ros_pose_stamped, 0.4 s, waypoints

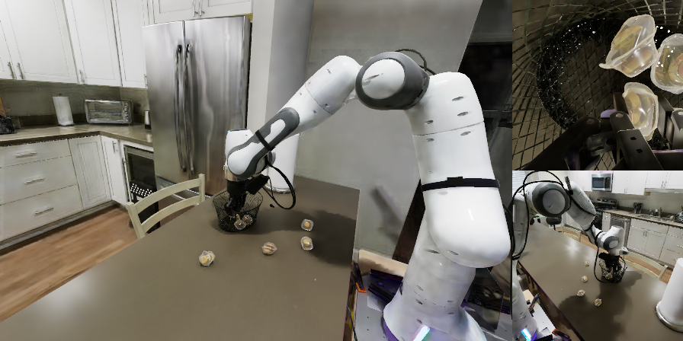R 600 -75 20, -1 0 -100, -5 100 0, 27. Camera 224 558 483, 40 -85 -33, -89 -45 7
pose: {position: {x: 0.5998, y: -0.0748, z: 0.0202}, orientation: {x: 0.025, y: -1.000, z: -0.001, w: 0.003}}
gripper: {position: 0.0270}

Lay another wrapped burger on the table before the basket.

pose: {position: {x: 0.6020, y: -0.0748, z: 0.1073}, orientation: {x: 0.025, y: -1.000, z: -0.003, w: 0.005}}
